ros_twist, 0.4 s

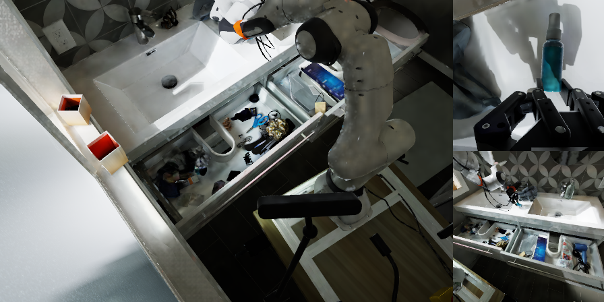R 729 -31 18, 13 -32 -94, -98 8 -16, 28. Camera -138 545 972, 39 -23 -89, -50 -87 1

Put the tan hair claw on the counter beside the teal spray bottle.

twist: {linear: {x: -0.002, y: -0.003, z: -0.002}, angular: {x: 0.00, y: 0.00, z: -0.01}}
gripper: {position: 0.057}
